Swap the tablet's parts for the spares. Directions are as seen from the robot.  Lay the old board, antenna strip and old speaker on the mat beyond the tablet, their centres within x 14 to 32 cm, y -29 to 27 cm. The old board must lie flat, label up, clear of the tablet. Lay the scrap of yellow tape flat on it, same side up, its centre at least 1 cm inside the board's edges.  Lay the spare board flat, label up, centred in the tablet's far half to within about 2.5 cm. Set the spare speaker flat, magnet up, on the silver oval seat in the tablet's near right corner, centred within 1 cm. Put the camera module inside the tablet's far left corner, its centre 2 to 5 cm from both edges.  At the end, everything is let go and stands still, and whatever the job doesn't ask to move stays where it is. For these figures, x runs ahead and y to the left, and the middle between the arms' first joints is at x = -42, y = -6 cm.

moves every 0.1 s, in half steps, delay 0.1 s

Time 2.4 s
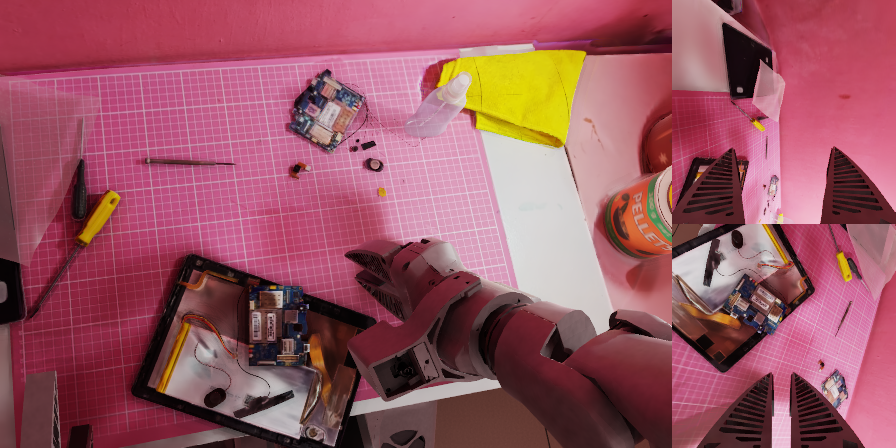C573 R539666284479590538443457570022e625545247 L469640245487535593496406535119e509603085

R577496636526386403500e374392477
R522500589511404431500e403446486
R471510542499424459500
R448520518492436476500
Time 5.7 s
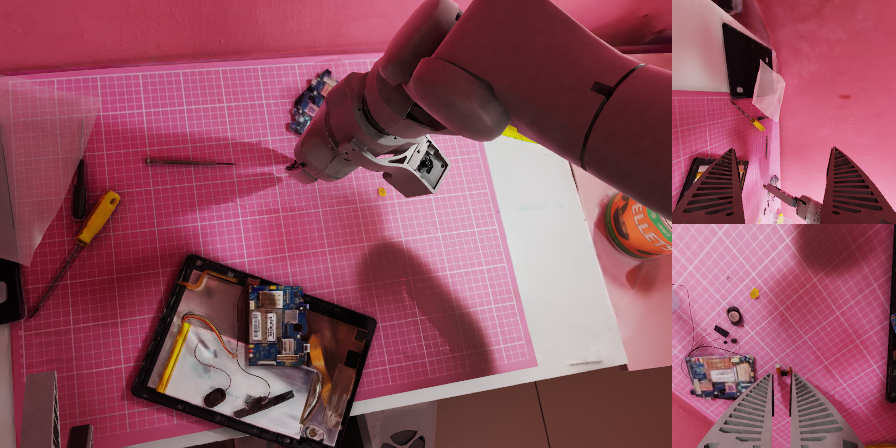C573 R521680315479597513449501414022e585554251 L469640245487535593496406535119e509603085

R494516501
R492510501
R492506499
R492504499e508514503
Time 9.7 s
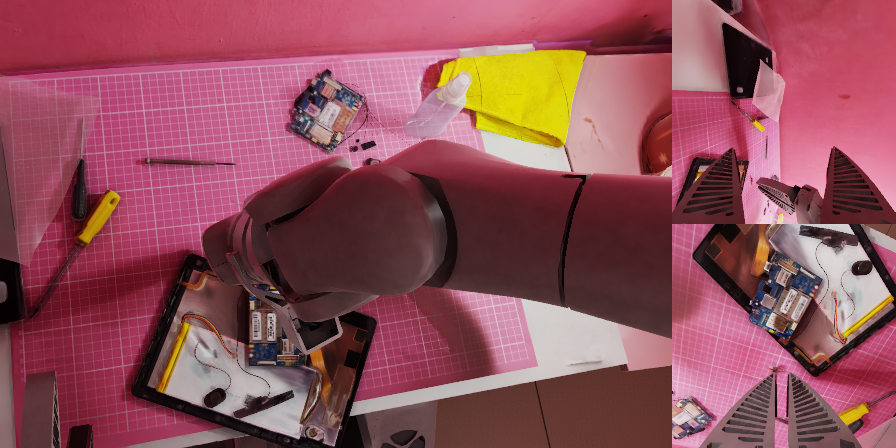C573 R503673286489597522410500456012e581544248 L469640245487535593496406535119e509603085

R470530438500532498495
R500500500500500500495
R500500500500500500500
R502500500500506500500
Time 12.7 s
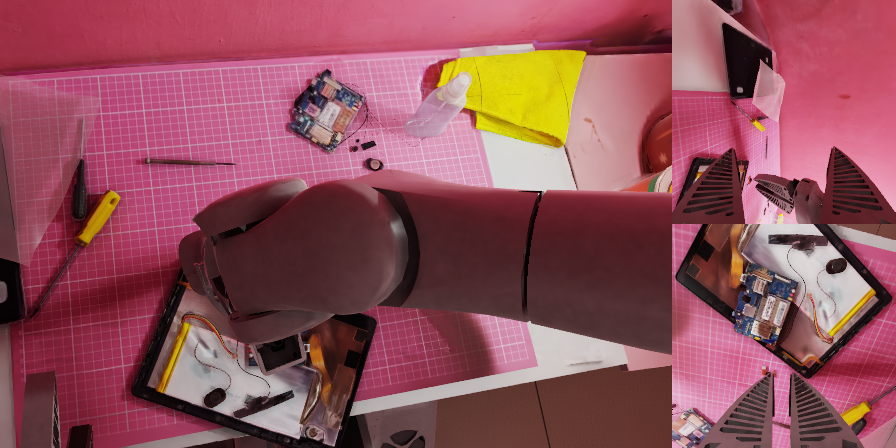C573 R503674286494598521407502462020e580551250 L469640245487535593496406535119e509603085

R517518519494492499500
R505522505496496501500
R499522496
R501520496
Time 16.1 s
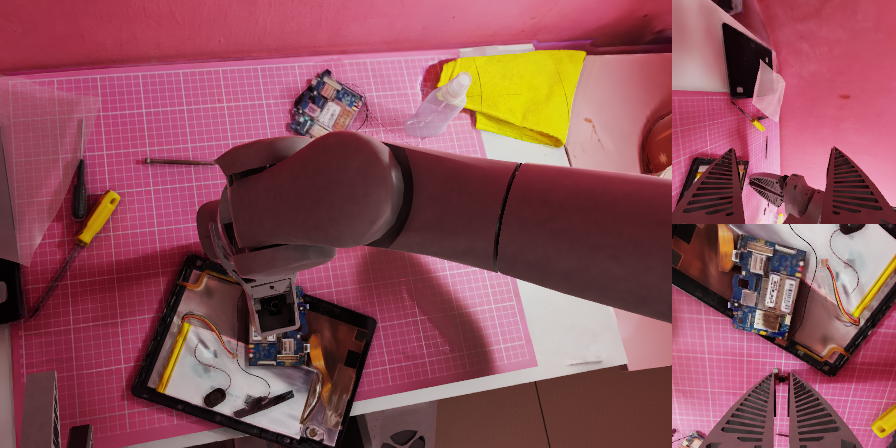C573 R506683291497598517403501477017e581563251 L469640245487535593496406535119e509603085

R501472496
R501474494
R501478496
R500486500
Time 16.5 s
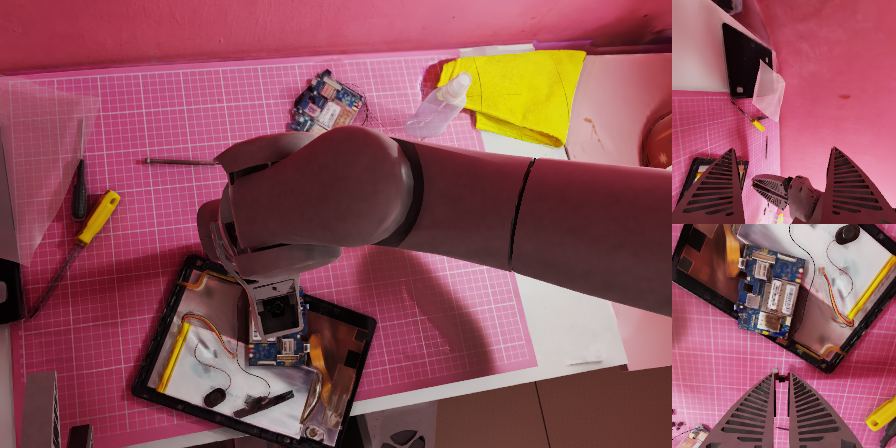C573 R506679290497598517403501476017e582561251 L469640245487535593496406535119e509603085

R498492502
R498496502
R498496502
R498496502
R498496502
hold
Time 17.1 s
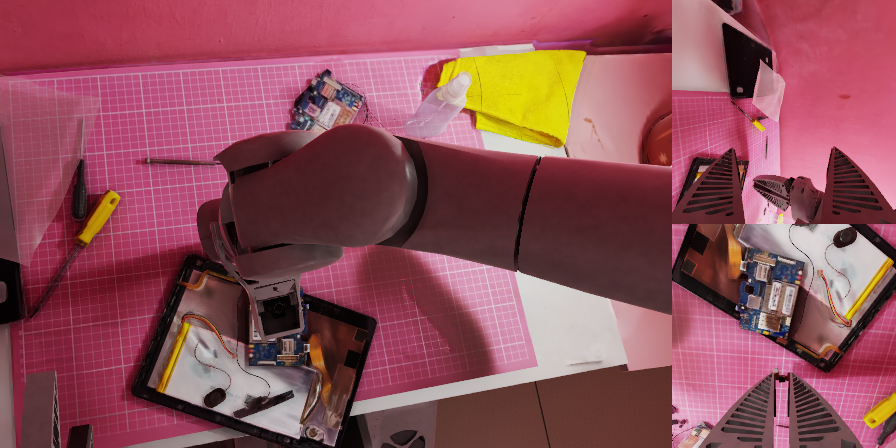C573 R506678290497598517403501476017e582560251 L469640245487535593496406535119e509603085

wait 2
R497492495
R493484491
R487480478
R483478471
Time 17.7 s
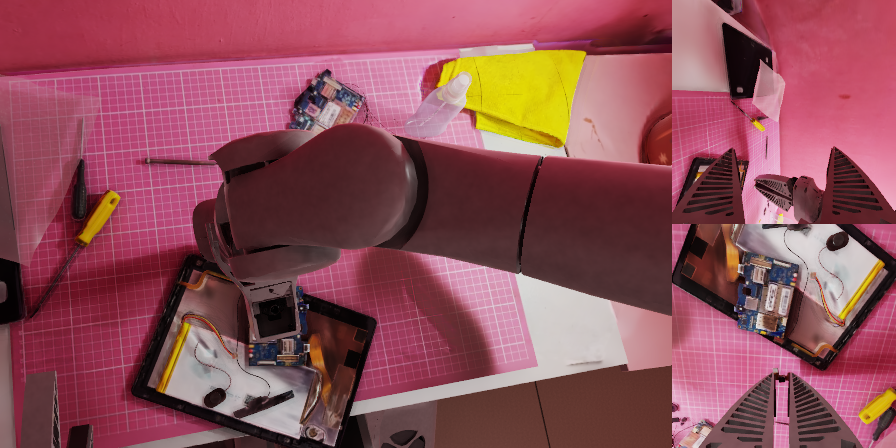C573 R505677289497598517403501477017e582559251 L469640245487535593496406535119e509603085

R475488457
R468502450
R470514450
R473518453
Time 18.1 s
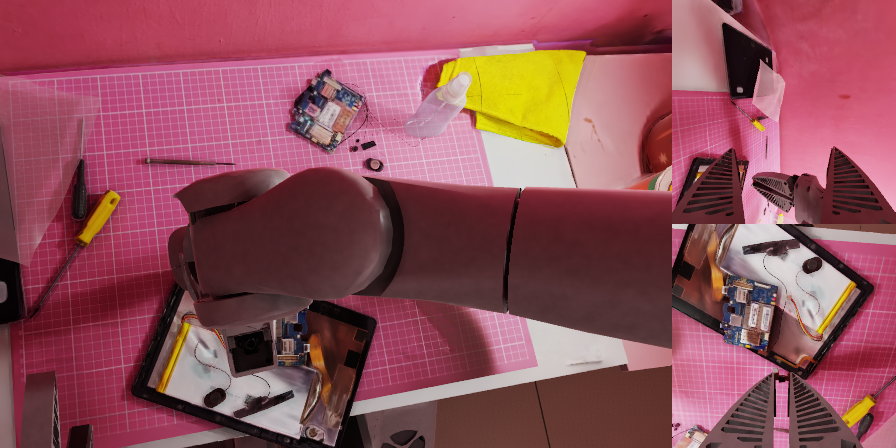C573 R500674282497598518403501478017e579557250 L469640245487535593496406535119e509603085

R482522463
R487524469e494526499
R493524481e500528502
R500524490
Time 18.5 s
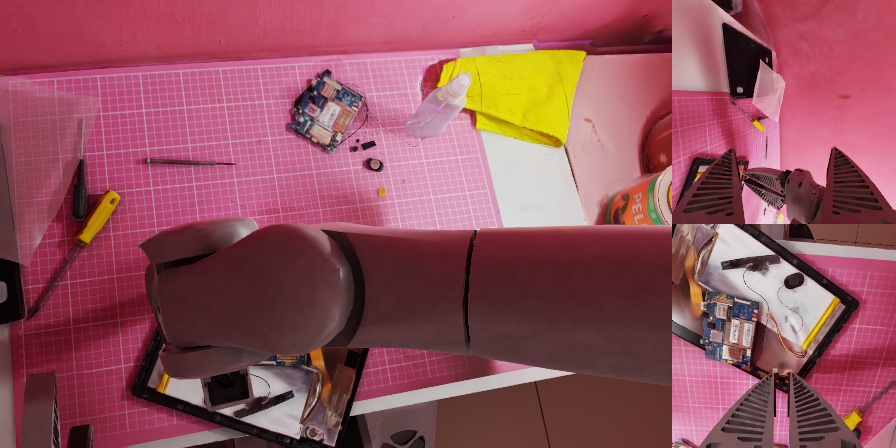C573 R496677276497598518403501477017e576559249 L469640245487535593496406535119e509603085

R503518496
R502512500
R502510500502498500514
R502506502502498500511
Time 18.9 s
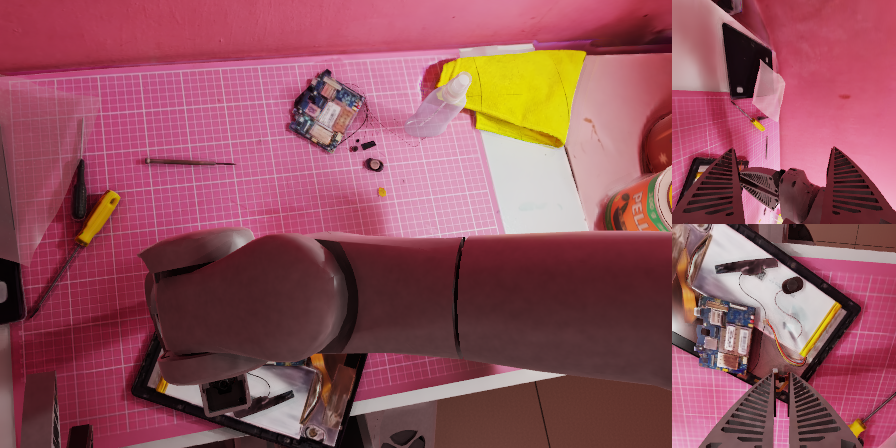C573 R496680275497598517403501477019e576561249 L469640245487535593496406535119e509603085

R502506498500498500506
R502504500
R502504502
R502504500
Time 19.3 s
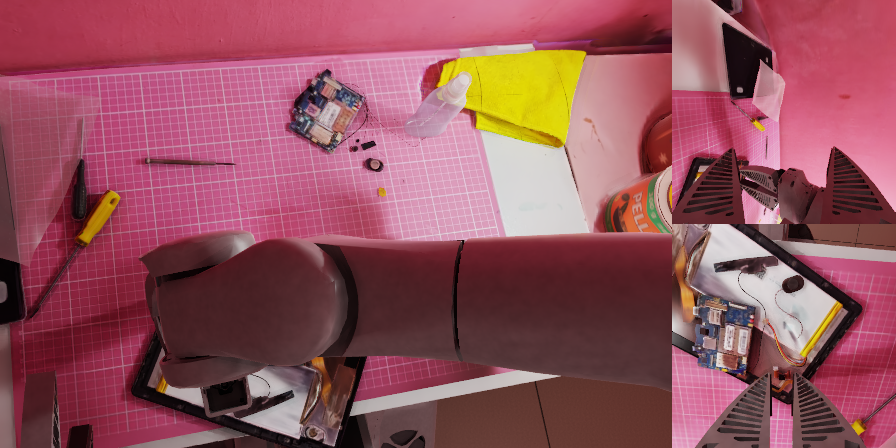C573 R496680275497598518403501477027e576561249 L469640245487535593496406535119e509603085

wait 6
R500492500
R500486500
R507474497
R511464494498504500500
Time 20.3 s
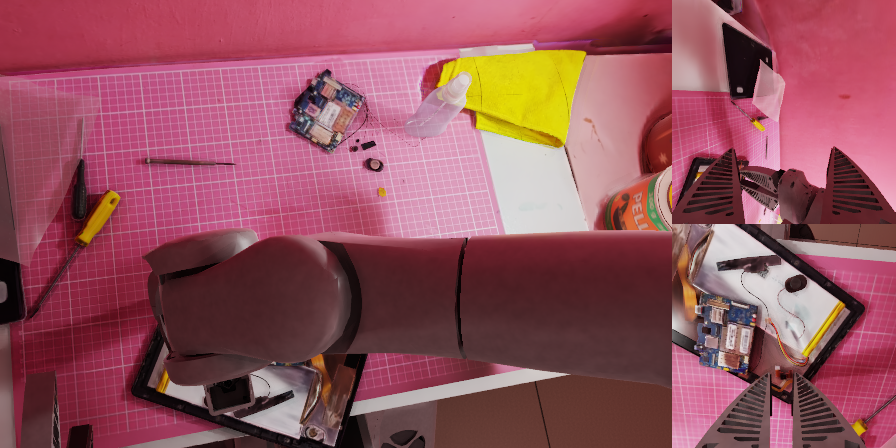C573 R496680275497598518403501476027e576561249 L469640245487535593496406535119e509603085

R533464487496512499540
R552468482494518499540
R571478475492524499533
R580486473490528498514
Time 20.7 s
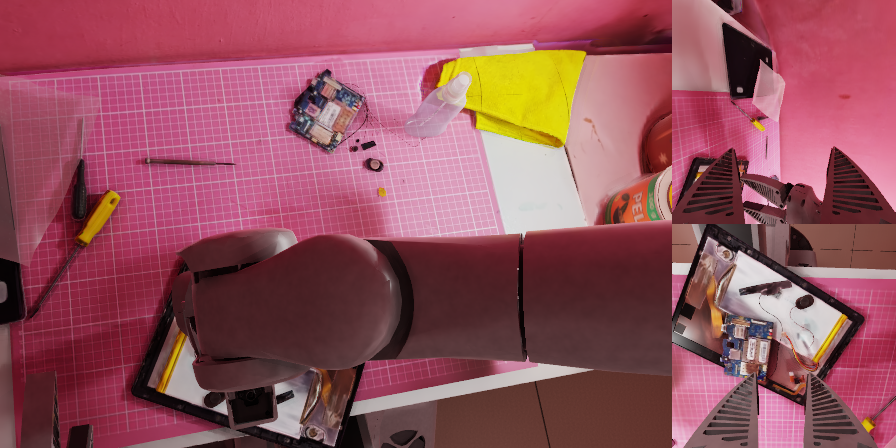C573 R504675270499599513401501484066e583555251 L469640245487535593496406535119e509603085

R570494479492524499507
R555498487494518499500
R530506493496510499500
R510512500
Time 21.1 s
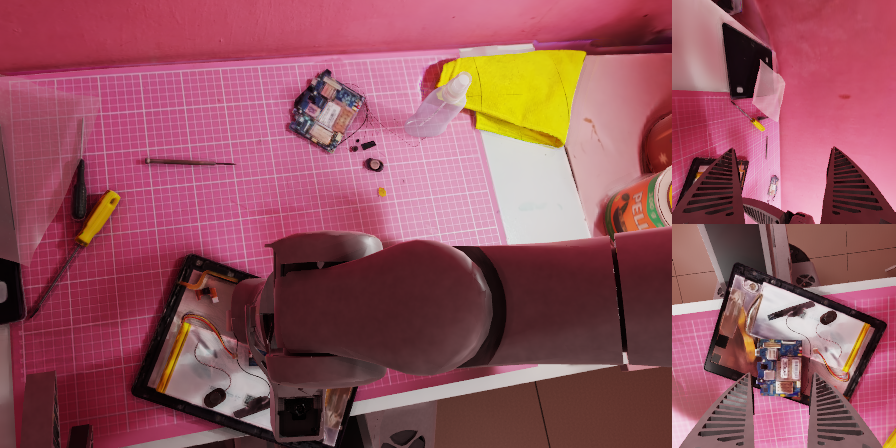C573 R516675266501600508400501497076e592552252 L469640245487535593496406535119e509603085

R502514500
R500514502
R499508504
R499502504
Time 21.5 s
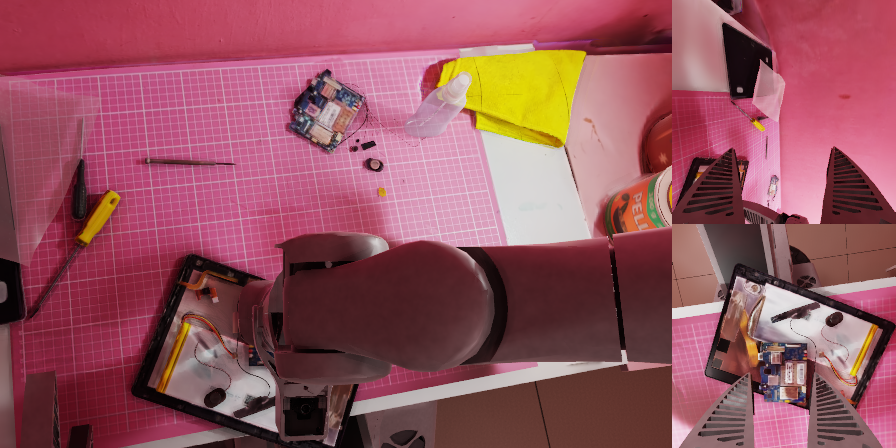C573 R518677265501600507400501498076e593552253 L469640245487535593496406535119e509603085

R497500504
R497500504
R497500504
R499498506
R499498504
hold
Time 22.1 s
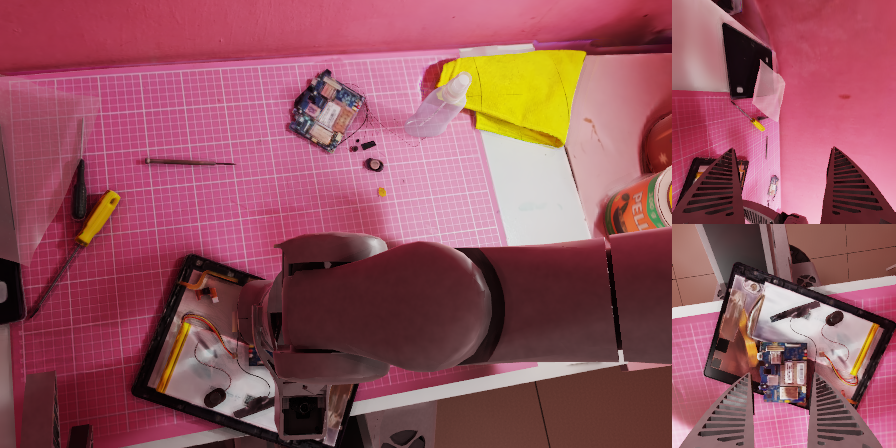C573 R517677265501600507400501498076e593553253 L469640245487535593496406535119e509603085

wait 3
R500502502
R500506502
R499512504
R500516502
R500518500
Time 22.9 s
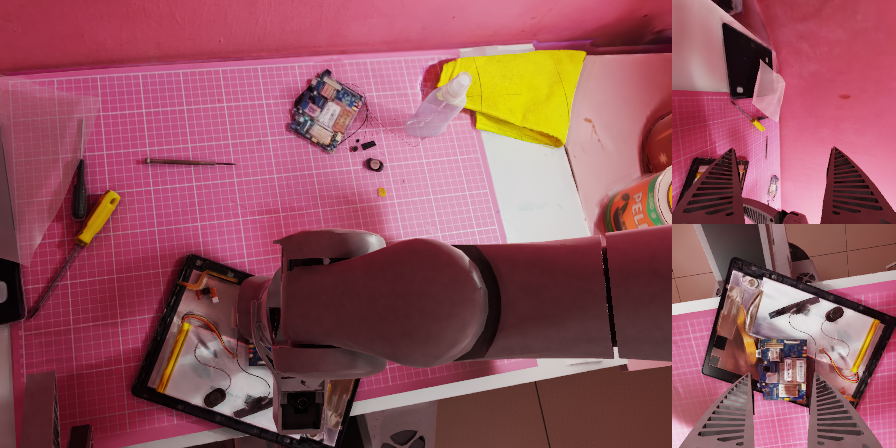C573 R517678267501600508400501499076e592554253 L469640245487535593496406535119e509603085

R501518496
R501516496
R501512496
R501508496
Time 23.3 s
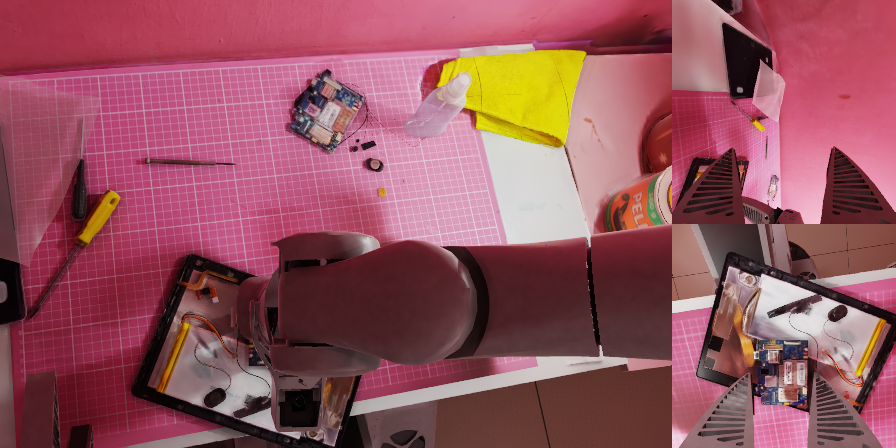C573 R517681267501600508400501499076e592555253 L469640245487535593496406535119e509603085

R500504498
R502502498500500500474
R502502498500500500474
R502502498500500500488
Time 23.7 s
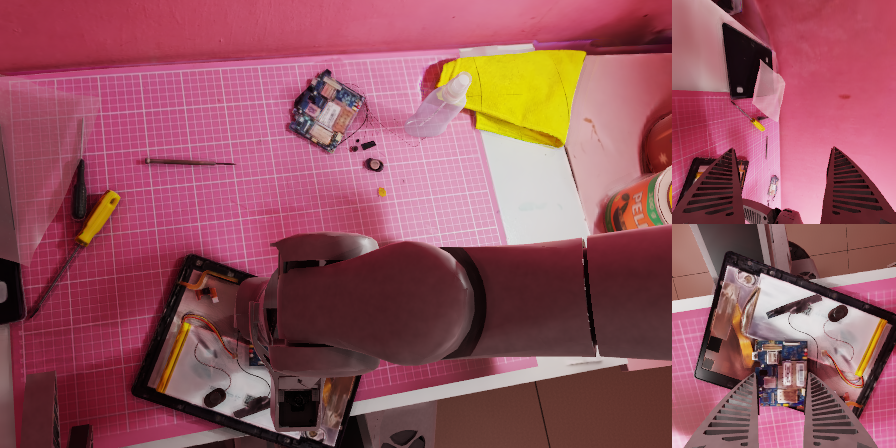C573 R517681267501600508400501499062e592556253 L469640245487535593496406535119e509603085

R502502498500500500489
R502502498500500500489
R502502498500500500489
R502496498
R502490498
R500480498
R501472496
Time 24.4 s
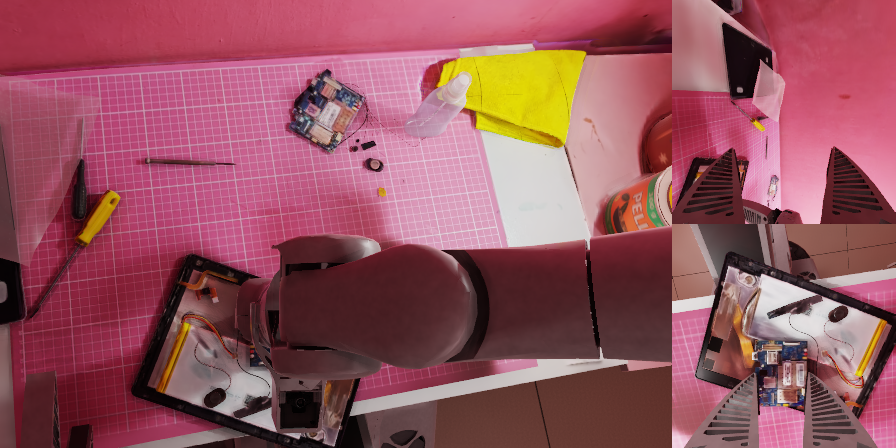C573 R517681267501600508400501499061e592555253 L469640245487535593496406535119e509603085

R499474494
R501478494
R501486496
R501492496
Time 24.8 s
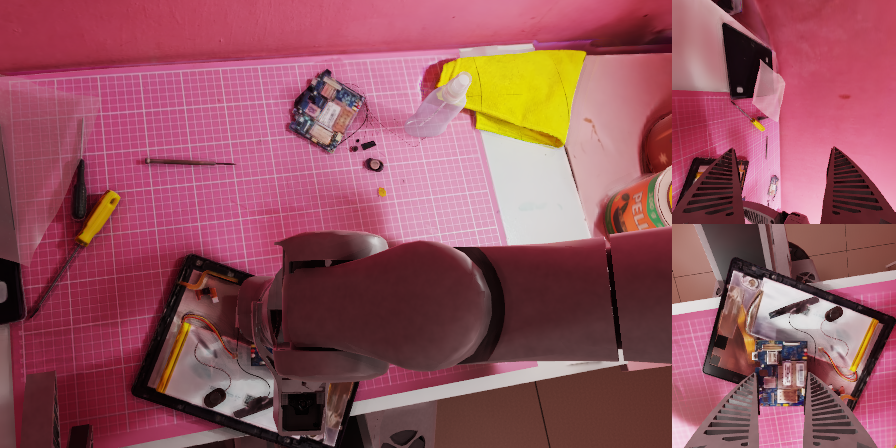C573 R517677267501600508400501499061e593553253 L469640245487535593496406535119e509603085

R501496496
R499496494
R499496494
R499496494
R501498496
hold
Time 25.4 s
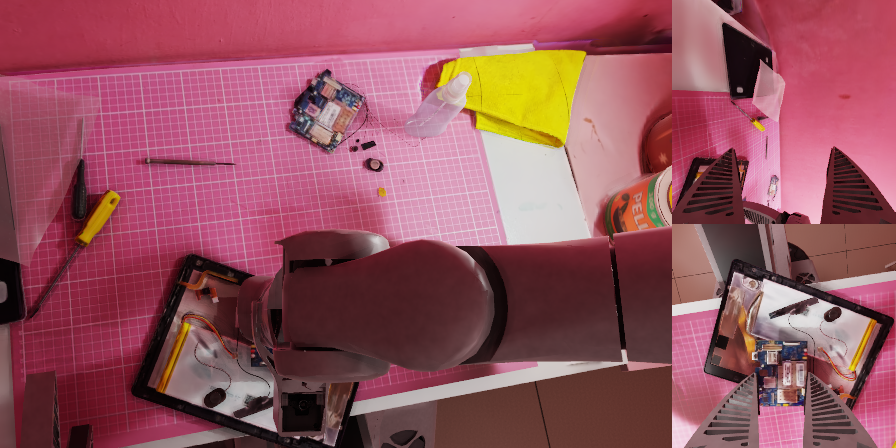C573 R517676266501600508400501499061e593552252 L469640245487535593496406535119e509603085

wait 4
R507492507500496500490
R516486513500490500490
R539480535502478500490
R559478550502468500490
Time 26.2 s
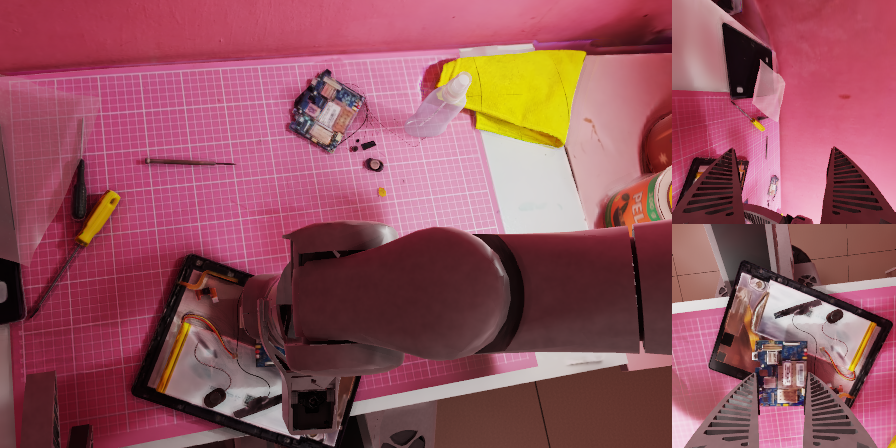C573 R518675267500600507400501496061e594551252 L469640245487535593496406535119e509603085

R576484565500458500490
R588490580500450500490
R600498583500448500490
R600502581500448500490e559534500
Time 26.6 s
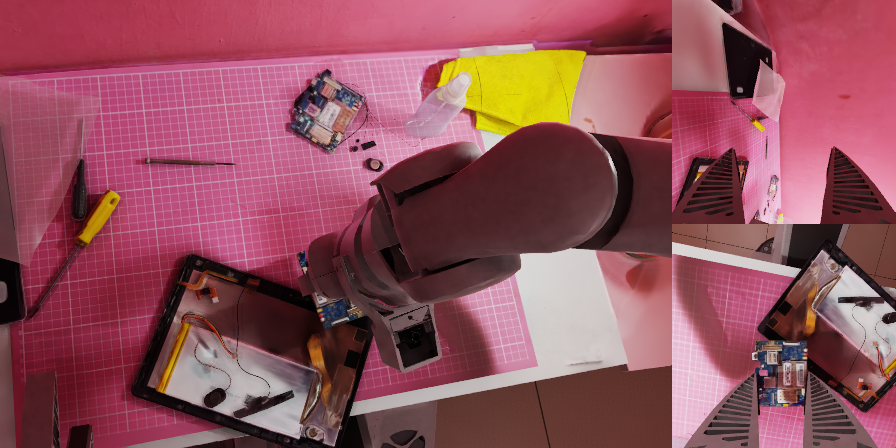C573 R534672281498600508408501461061e606549252 L469640245487535593496406535119e509603085

R604512580498446500490e551550500
R606522572496448499490
R608528569494448499490
R606528570494446499490
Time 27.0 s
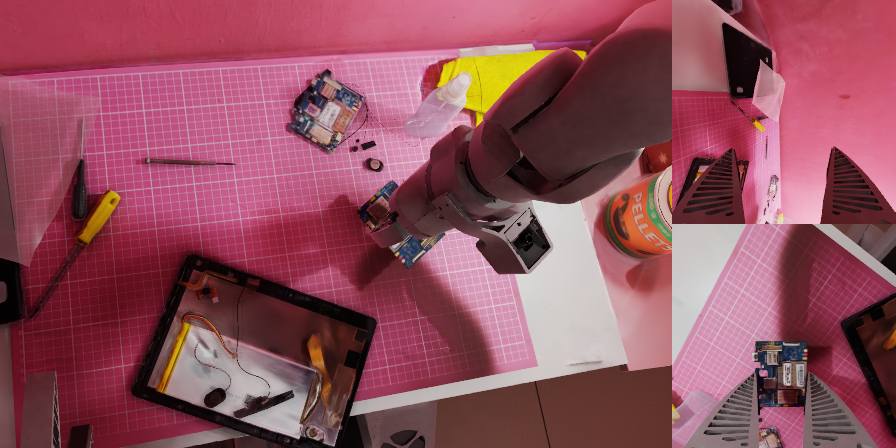C573 R552673298495600509430502429061e615556252 L469640245487535593496406535119e509603085

R606534568496446499490
R610534569496446497490
R594534558496454497490
R568526544496462499490
